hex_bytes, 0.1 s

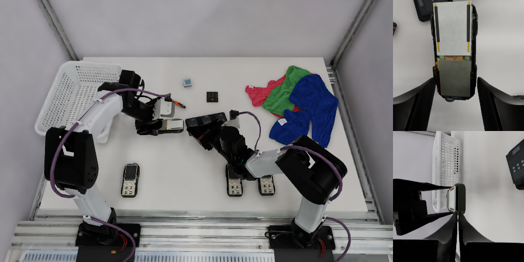R -26 843 501, -58 22 79, 33 95 -2, 0. L -150 853 523, 61 79 9, 0 11 -99, 55. Camera 964, -1 86 50, 100 1 0

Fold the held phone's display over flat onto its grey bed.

800800800800800800FFF86382D8417C981283C866
